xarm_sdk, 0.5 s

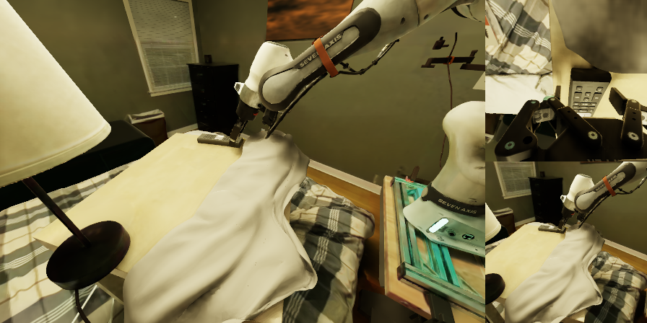R 696 196 22, 39 13 -91, -32 95 0, 73. Camera 315 669 335, 48 -66 -57, -82 -57 -3
arm.set_servo_cartesian([695.8, 196.2, 21.6, -179.9, 24.2, -161.5])
arm.set_gripper_position(708)

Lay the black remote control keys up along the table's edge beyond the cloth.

arm.set_servo_cartesian([660.5, 184.2, 110.9, -179.9, 24.0, -161.2])
arm.set_gripper_position(850)
